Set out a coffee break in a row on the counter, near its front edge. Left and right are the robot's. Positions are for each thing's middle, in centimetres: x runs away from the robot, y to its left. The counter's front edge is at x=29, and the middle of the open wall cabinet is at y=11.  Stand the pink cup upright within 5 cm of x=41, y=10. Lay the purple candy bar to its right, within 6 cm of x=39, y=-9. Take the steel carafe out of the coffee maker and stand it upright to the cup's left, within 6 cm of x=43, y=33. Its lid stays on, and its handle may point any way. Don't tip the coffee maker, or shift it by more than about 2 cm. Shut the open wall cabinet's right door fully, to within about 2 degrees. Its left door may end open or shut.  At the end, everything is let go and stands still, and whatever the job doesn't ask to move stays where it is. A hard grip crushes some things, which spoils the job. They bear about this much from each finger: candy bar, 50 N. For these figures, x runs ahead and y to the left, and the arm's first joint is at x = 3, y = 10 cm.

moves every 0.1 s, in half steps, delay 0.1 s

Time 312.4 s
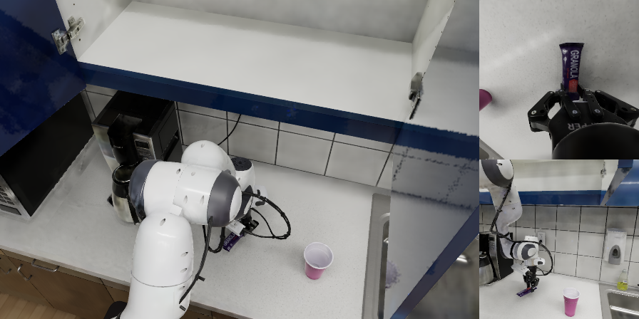C550 R502814429500600497421502562039e474661360

R532480411508456501490
R532480411508456501490
R532480415508458501490
R534480413508456501490
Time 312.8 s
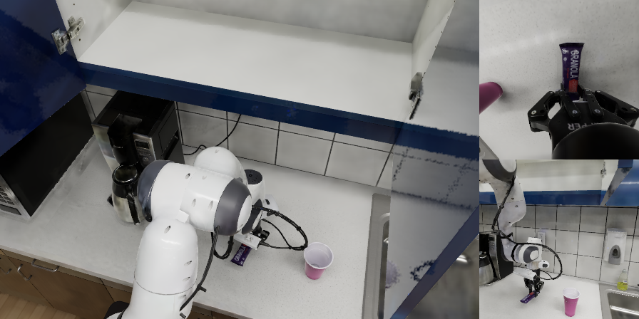C550 R509814417500600497411502546039e479658355

R534480413508454501490
R531478419508456501490
R534478417508456501490
R536478416508456501490
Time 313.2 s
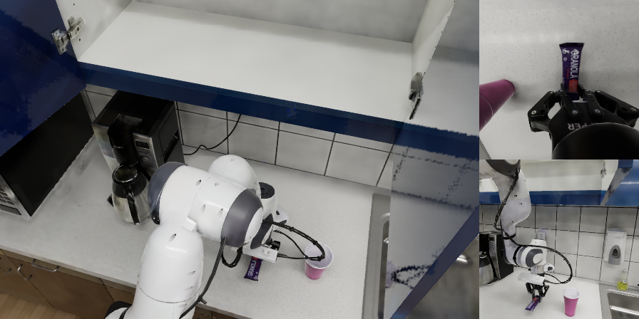C550 R516814405500600496404501528039e484655350

R533480421508458499490
R533482419508458499490
R533484419508456499490
R529484427508458499490
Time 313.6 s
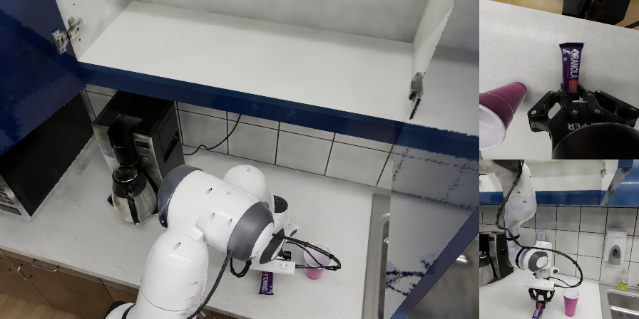C550 R524814394499600496401499510039e489654344

R523494436508464499490
R516502451508470497490
R508508465508476497490
R500514480508482497490
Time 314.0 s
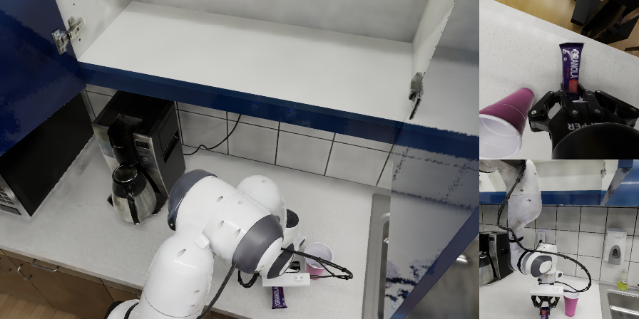C550 R529815384499600496400499496039e493653340

R495520491508486499490
R494522497508490499490
R496520500506492499490
R498520502506492497490
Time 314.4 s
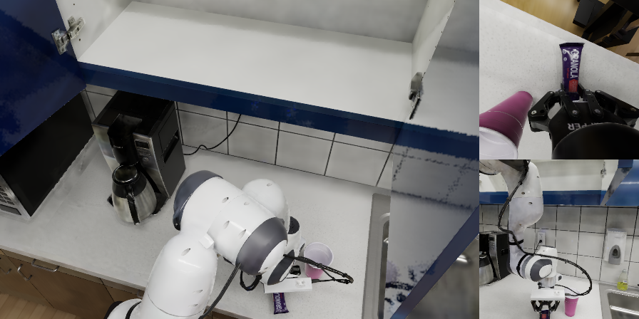C550 R529817382499600497400498492039e495654340

R500518504506492497490
R503518506508492497490
R505512507506494497490
R507508507506494497490
